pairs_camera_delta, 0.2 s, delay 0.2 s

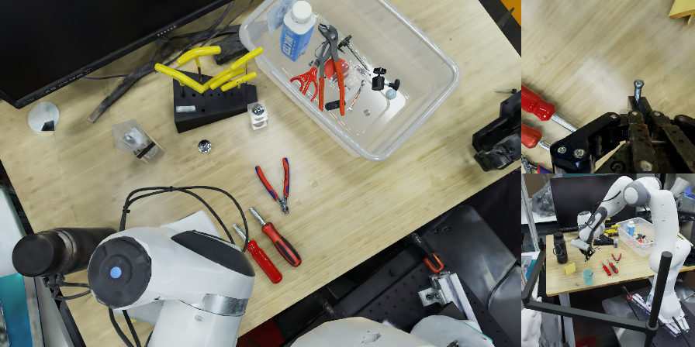R -145 153 662, 0 17 99, -97 -26 4, 7. Camera 746, 0 -16 -99

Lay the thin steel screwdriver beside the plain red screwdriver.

position x=+52 y=+22 z=-6 rotation rx=+0.6 ry=-3.3 rz=-22.5 grip=-7
